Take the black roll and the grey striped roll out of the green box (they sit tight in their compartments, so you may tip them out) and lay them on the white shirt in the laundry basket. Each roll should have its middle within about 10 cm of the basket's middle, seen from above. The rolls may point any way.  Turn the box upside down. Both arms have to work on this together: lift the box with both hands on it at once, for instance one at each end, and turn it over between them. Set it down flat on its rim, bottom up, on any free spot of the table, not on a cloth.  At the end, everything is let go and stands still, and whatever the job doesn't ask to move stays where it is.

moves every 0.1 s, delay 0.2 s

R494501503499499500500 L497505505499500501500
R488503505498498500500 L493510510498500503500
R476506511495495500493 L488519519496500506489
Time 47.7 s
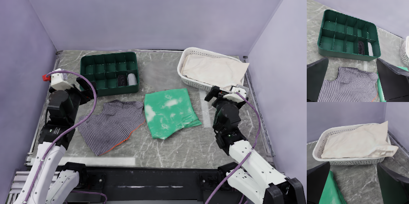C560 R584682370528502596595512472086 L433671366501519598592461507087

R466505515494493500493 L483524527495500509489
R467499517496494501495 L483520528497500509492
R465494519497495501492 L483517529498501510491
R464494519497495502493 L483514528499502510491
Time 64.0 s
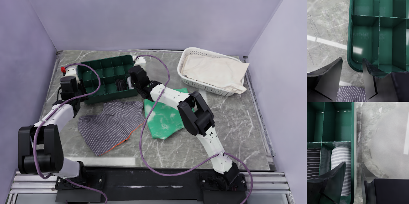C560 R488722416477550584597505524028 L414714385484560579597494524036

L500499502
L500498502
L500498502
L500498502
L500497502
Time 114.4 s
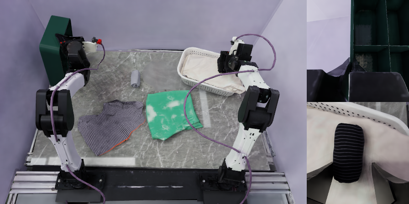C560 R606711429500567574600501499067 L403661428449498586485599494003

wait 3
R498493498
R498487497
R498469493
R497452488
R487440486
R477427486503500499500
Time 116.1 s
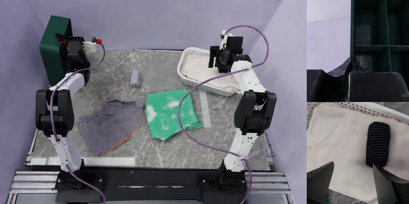C560 R590700425497569573600501503072 L403661428449498586485599494003

R470480489503505501506
R468478490504506501506
R461479491504506501505
R468479491504505501500
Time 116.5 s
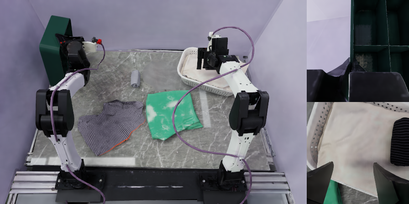C560 R575701424497570571600500504075 L403661428449498586485599494003

R464480491504504501500
R466481492503505501500
R463483493503506501500
R471483494503505501500
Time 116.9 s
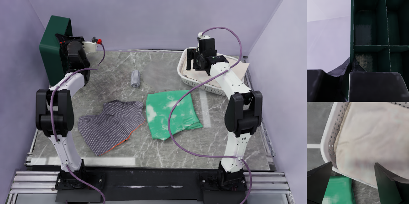C560 R563701422497570572600500504078 L403661428449498586485599494003

R466484496503505501506
R465487497503505501506
R460490498502506501500
R469492498501505501500
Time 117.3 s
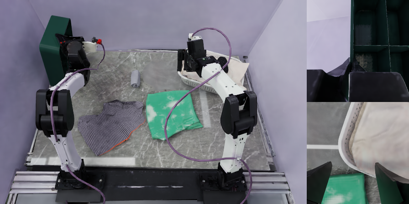C560 R552700420497568573600500504081 L403661428449498586485599494003

R466496496501504501500
R466497495502505500500
R462497495503505500500
R471495497503505500500
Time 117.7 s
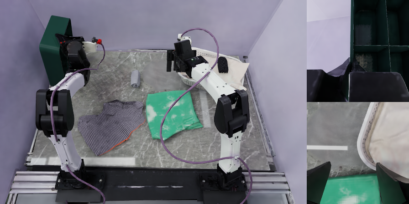C560 R540701419497568573600500505083 L403661428449498586485599494003

R467497495505504501500
R467498496507504501500
R463500497509504501500
R471500500508504501500
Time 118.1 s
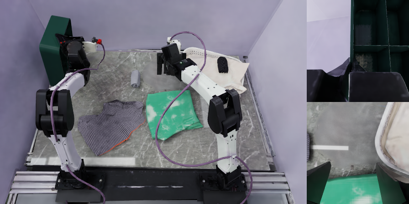C560 R529703417497567574600499505083 L403661428449498586485599494003

R467504498508503501500
R466507497508503501500
R462508497509504501500
R471507498507504501500
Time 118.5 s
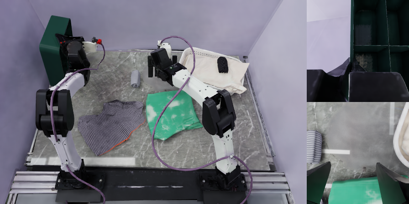C560 R519705416495563577600499507083 L403661428449498586485599494003

R468507496508503501500
R466504497509503502500
R462502498511503503500
R470501499509504503500
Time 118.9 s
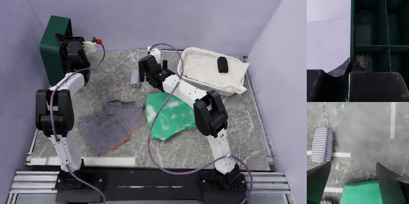C560 R508711414494559580600498509083 L403661428449498586485599494003

R469499499508503503500
R473493501509504503500
R474488503510504504500
R477487504509504504500
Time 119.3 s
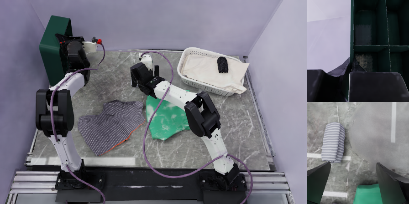C560 R498717411494556583599496510083 L403661428449498586485599494003

R479487502508504504500
R481486503507504504500
R485485502507504504500
R486486502506504504500
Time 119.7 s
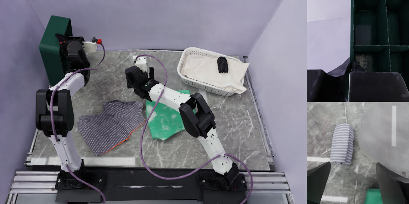C560 R493718411493553585599496510083 L403661428449498586485599494003

R487486502506504504500
R486487502506503503500
R487488501506503503500
R489487501505503503500
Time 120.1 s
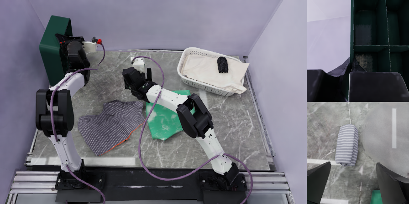C560 R490719411493550586599496510083 L403661428449498586485599494003

R492485502504503503500
R494484502504503503500
R495484502504503503500
R496485502504503503500
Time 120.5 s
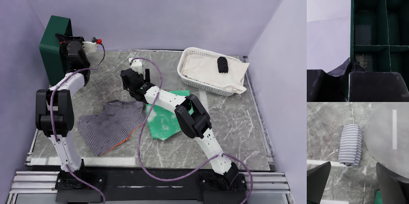C560 R488720411493549587599497510083 L403661428449498586485599494003

R496485502504503503500
R496486501503503503500
R496488501503502502500
R498493500
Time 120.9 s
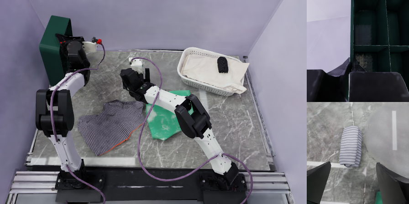C560 R488719411493548587600497509083 L403661428449498586485599494003

hold
hold
hold
hold
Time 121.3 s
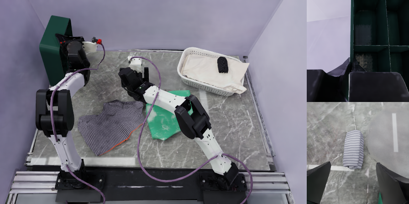C560 R486716411494545589600499507083 L403661428449498586485599494003

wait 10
R499508505
R497516510
R495527518
R492537526
R495531524
R499527523
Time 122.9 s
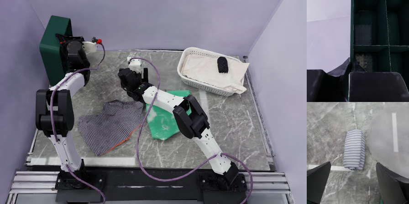C560 R485720413494546589600498507083 L403661428449498586485599494003

R500521521
R496514521502499503500
R495516520502499503500
R497516515
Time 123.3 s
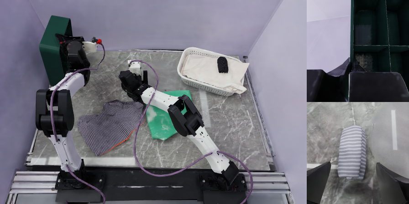C560 R486730417496548588600497507083 L403661428449498586485599494003

R498513512
R499506510
R498499509
R499499508502499501460
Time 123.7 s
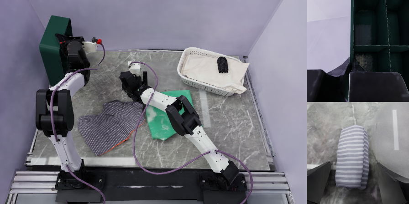C560 R485736420495547588600498506083 L403661428449498586485599494003

R499499508502499501460
R500500508501499501460
R500500507501499500479
R500500507501499500483
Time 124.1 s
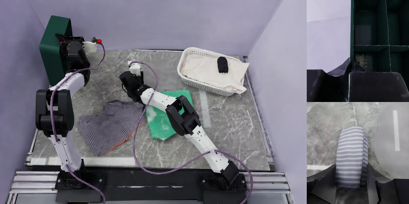C560 R484735421495547588600499507046 L403661428449498586485599494003

R500500505501499500488
R500500502500499500489
R500500500500500500489
hold
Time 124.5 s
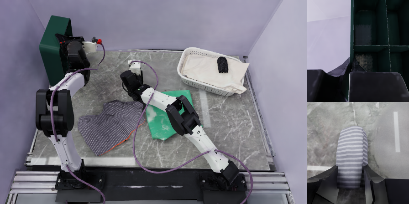C560 R485735422494546589600499507037 L403661428449498586485599494003

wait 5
R500492498
R500484496
R500463492
R500443488
R500423484
R500425487
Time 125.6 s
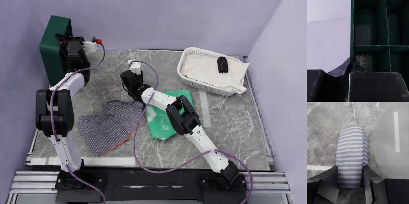C560 R485735422494547588600498508037 L403661428449498586485599494003

R498411487504501504490
R497427489504501504490
R498438488503501503490
R499445488502501503490
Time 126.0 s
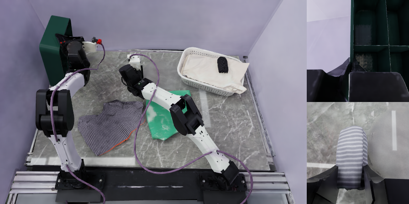C560 R485723420494548587600496508037 L403661428449498586485599494003

R501456489502502502490
R501460490502502503490
R500460492503502504490
R500460494504502504490
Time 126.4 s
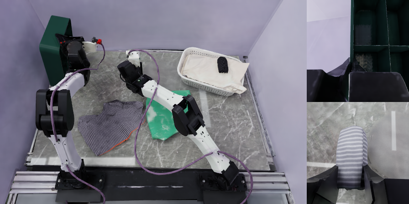C560 R485717419495549587600496509037 L403661428449498586485599494003

R499459494505502505490
R498458495505502505490
R498460496505501505490
R499469497504501504490
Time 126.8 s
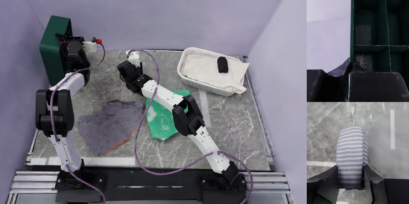C560 R485717418495550586600495508037 L403661428449498586485599494003

R500483499502501502490
R502499501
R501510501
R501515500498499498490
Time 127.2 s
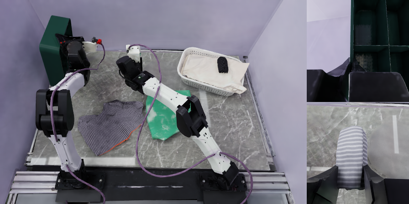C560 R484704417494544589600500507037 L403661428449498586485599494003

R501514500
R500513501
R500513500
R499512500
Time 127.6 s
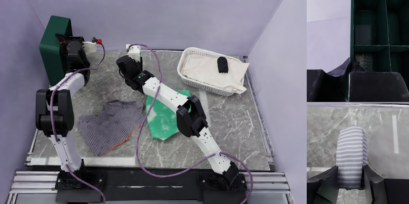C560 R485703417494545589600500507037 L403661428449498586485599494003

R499512499
R498509500
R497506500
R498503501
R498503501
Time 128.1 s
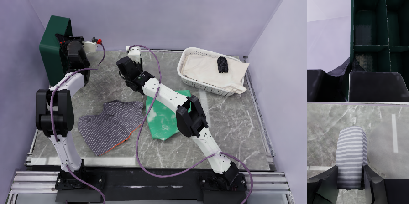C560 R485706417495546589600499507037 L403661428449498586485599494003

R499504500
R499504500
R500504500
R501504500
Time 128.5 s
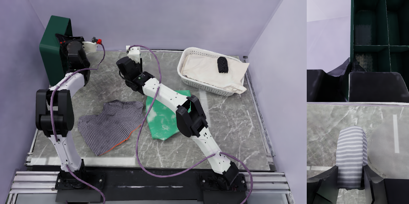C560 R484706417493545589600500507036 L403661428449498586485599494003

R500503500
R500503500
hold
hold
R500498500
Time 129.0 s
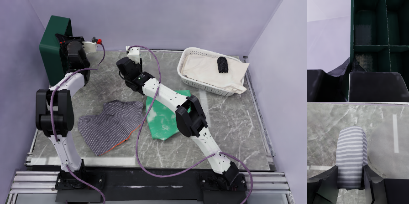C560 R484707417493546589600499508036 L403661428449498586485599494003

R500497500
R500498500
R507496501500501500508 L500500500500500500508
R513495502
R527492503
R540485505
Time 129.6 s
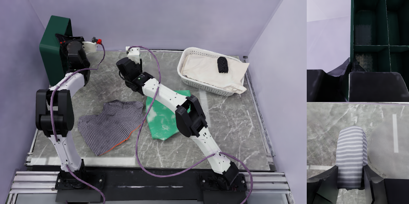C560 R484708417494546589600499508037 L403661428449498586485599494003

R543469508503501503500
R543447514507501507500 L504500501500500501500
R541438515509500509500 L508500501500500503500
R541443511508499508500 L511499501500500504500
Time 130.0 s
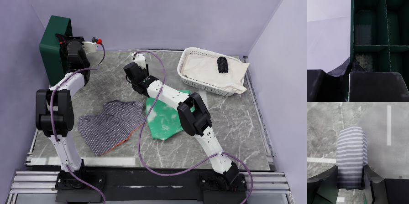C560 R495717416498553585599492508037 L403661428449498586485599494003

R529455508507499506500 L509499501500500504500
R531462507506499505500 L518503502500500503500
R533467507505499504500 L525506503
R541469504504499504500 L532509503
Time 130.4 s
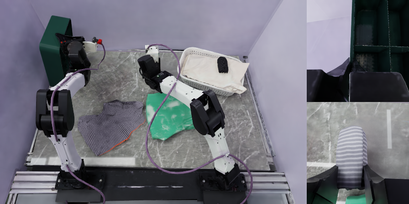C560 R507708419497550587600496506037 L403660428449496586483598494003

R534465506505500504500 L526511504
R536462508506500505500 L525515504
R535462508507499505500 L524517504
R541468505506499504500 L527519503498498501500
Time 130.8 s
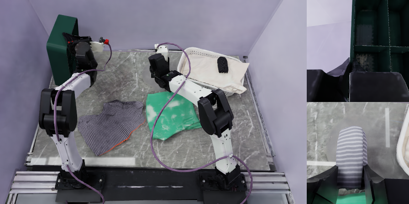C560 R518707420497551586600496506037 L412659429450495587482598496003

R533470505505500504500 L523516503
R535470506506500504500 L526519504
R535470506506499504500 L527522505497500501500
R540473504506499504500 L530526506497499501500
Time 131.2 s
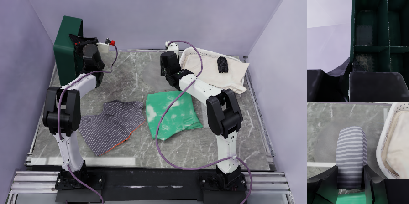C560 R530705422498551586600496505037 L418661428449494586482598496003

R534472505506500503500 L525525507496500501500
R535470506507500504500 L527528508495501501500
R534471505507499503500 L527532509495501500500
R540473504506499503500 L532536509495501499500
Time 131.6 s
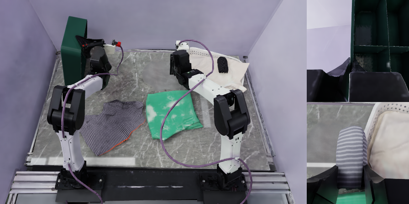C560 R540705423498551586600497504037 L424662428448491585480598498003

R533472505506500503500 L528535509495501498500
R536471506506500503500 L529540509494501498508
R534473505507499503500 L528545509493501498500
R540474504506499503500 L532550510493501498500
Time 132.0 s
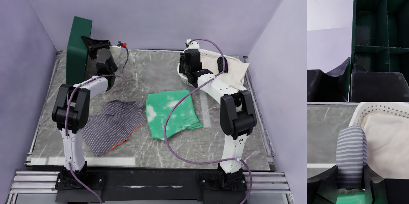C560 R553705425500551586600498502037 L431664428448489585478598500005

R533474503506500502500 L528549510492501498500
R535473504507500502500 L527553510491501498514
R534473503507499502500 L527558509490501498500
R539474504507498502500 L528562510489500498500
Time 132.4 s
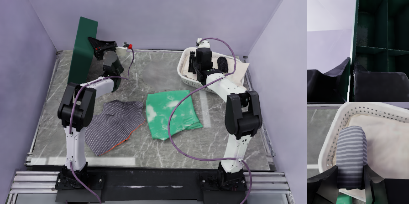C560 R565705426501551586600498500037 L438666428449486585478598503008

R532473504507499502500 L522555509489500499495
R535475504507500502500 L519558508488498499508
R533477503507499501500 L518561508486498500509
R530478503506498501500 L515561508486497500509
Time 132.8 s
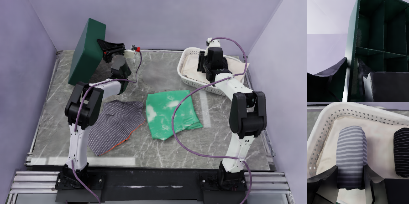C560 R576705428502551586600499498037 L447670429452486587480598505019

R528485503506498501500 L518564507486497500513
R523491503506499501500 L522568507485496499512
R512501502506498501500 L523573507484496499522
R504511501505498501500 L523573506484497499513
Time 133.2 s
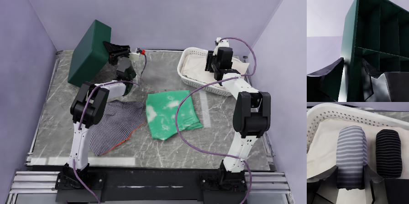C560 R586705428503551586600499497037 L453676430452488587481598503035

R500514501505498501500 L520573505484497499521
R501515503504498501500 L519570506485498499513
R501512504504499501500 L518564506485498498514
R501507503504499501500 L518559506485499497506
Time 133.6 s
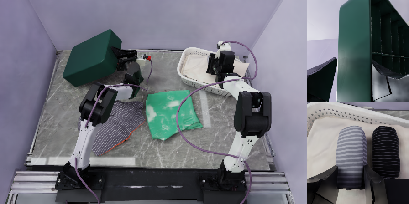C560 R587709428502549587600500498037 L459689431450495586484599497060

R502501502504499501500 L517556505484499497506
R502497502503499500500 L516555505484499497500
R502496503503500500523 L516556503483500497500
R502497502502500500523 L516560502482500497500
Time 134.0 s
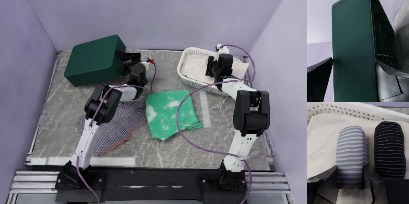C560 R587713428501548587600500499037 L463698433449501586488599492070

R502497502502500501518 L513561500481499497500
R502499501 L510561500480499497500
R502501500 L506559498479499497500
R502502499 L503556497479498497500
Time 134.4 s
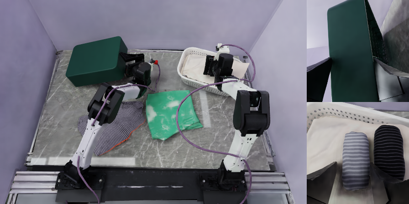C560 R587711429501546589600500499059 L468705435451511587494599485073

R501495496 L501555496478499497500
R499487493 L501555496478499497500
R499474488 L499553494479499497495
R499460483 L498550493481498497495
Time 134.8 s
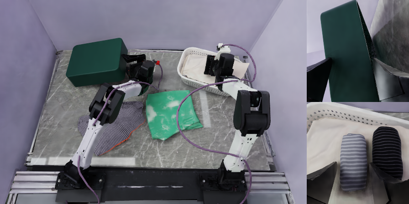C560 R588711429501546589600500499060 L470711437453522585500597475073

R499449482 L497547491483497498500
R499443474502500500506 L496542491486496497500
R499446468502500500506 L495539490488496496500
R500454465 L494536490489495496500
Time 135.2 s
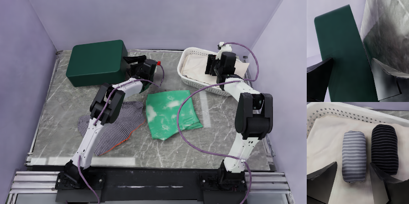C560 R588705426501547588600500499060 L471715438455532583506594468069

R500468457499500500510 L494533490490495495500
R500478453497500500509 L494531490491495495500
R501486448496500500507 L493531490491495495500
R501489461497500500500 L492530490491495497500
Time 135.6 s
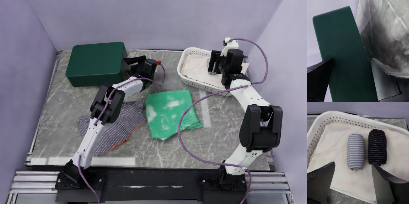C560 R588691417500543590600500499071 L472718438456537582514593466069

R501486461498500500509 L492528491491495497500
R501485459499500500508 L491530490491494496500
R501488453497500500506 L490533489490495496500
R501486456 L489534489489495497500
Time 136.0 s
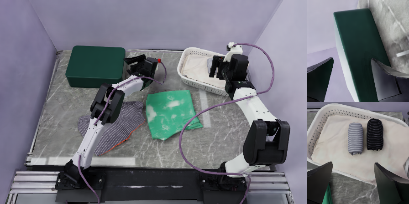C560 R588688406500544590600500499079 L472717438457538582521592468068

R501485463 L489535489489495498500
R500494475 L492531488489496499500
R500503482496500500500 L495530486489496500500
R500506489496500500500 L501527482489497502500
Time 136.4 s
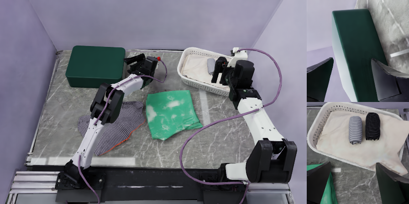C560 R588682396501543590600500499082 L472718438458541581527591468068

R500506491496500500500 L508522479489498503500
R500503492 L510511474489498504500
R500502493 L513500469490498504500
R500501494 L510487463490498504500
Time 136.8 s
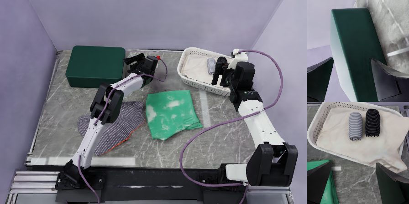C560 R588683394500544590600500499082 L472718438457542580530590468068

R500499495 L505473460492497504500
R500498497 L497468463494496504500
L491471457494495505500
L489484450492495506500
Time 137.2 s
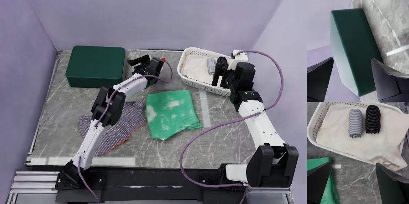C560 R588683392500546589600500499082 L479712432460545580530589465068

L489496445490495508500
L492499445490496508500
L492499450491496508500
L490499455492495507500
